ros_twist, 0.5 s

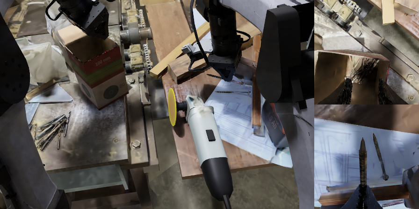R 421 -101 83, -6 -20 -98, 95 -32 1, 4. L 433 220 208, 36 -19 -91, -61 -79 -8, 30. Camera -83 0 567, 63 12 -77, 11 -99 -6

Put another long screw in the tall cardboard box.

right_twist: {linear: {x: 0.016, y: 0.064, z: 0.030}, angular: {x: 0.34, y: -0.06, z: -0.96}}
right_gripper: {position: 0.000}
left_twist: {linear: {x: -0.019, y: -0.087, z: 0.024}, angular: {x: -0.34, y: -0.46, z: 0.05}}
left_gripper: {position: 0.031}
